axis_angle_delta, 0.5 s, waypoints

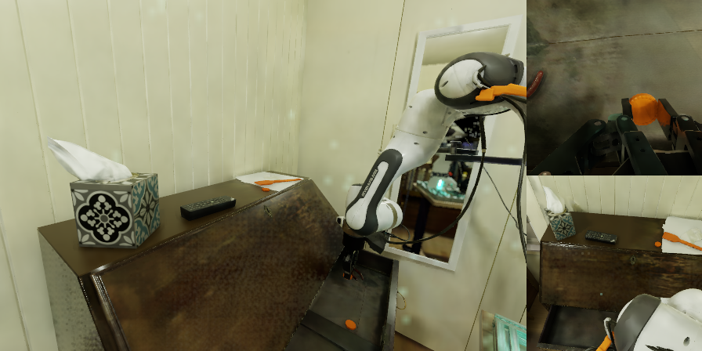R 447 -149 120, -2 1 -100, -16 99 1, 31. Camera 190 591 634, 69 -69 -22, -70 -72 6

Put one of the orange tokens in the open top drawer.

position: -0.5 -0.5 -5.8; rotation: -0.48 -0.87 0.09 1.2; gripper: 0.0
